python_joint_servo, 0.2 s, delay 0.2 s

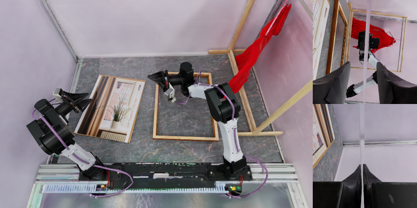R joints 24 130 82 46 -73 -89, 441 67 172, -14 99 0, 5 0 100, 2. L joints 43 99 38 41 82 -75, 331 377 167, 77 -63 -4, 8 4 100, 43. Camera -163 10 952, 50 3 -87, 0 -100 -3
right.servo_j([0.426, 2.273, 1.439, 0.809, -1.275, -1.554])
right.gripper.move(0.002)
left.servo_j([0.744, 1.725, 0.669, 0.707, 1.427, -1.307])
left.gripper.move(0.043)

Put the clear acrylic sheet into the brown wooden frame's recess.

right.servo_j([0.430, 2.281, 1.436, 0.815, -1.281, -1.545])
right.gripper.move(0.000)
left.servo_j([0.743, 1.725, 0.667, 0.773, 1.428, -1.339])
left.gripper.move(0.044)
